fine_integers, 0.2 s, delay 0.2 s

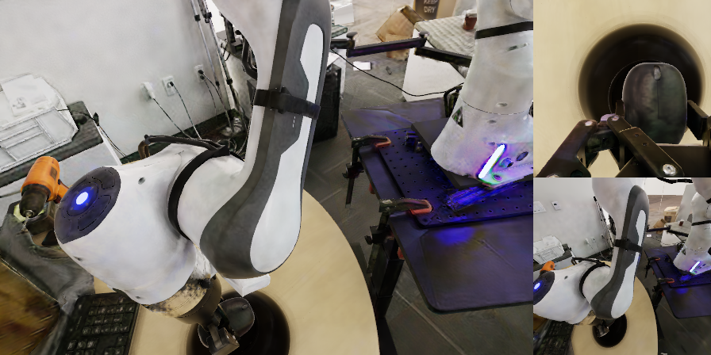R 541 261 103, -13 -6 -99, -37 93 0, 62. Camera 427 458 616, 2 -71 -70, -99 9 -12
54103,26107,10315,5702,-29487,447,6235

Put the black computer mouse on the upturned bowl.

54087,26152,8834,5784,-29489,443,2259
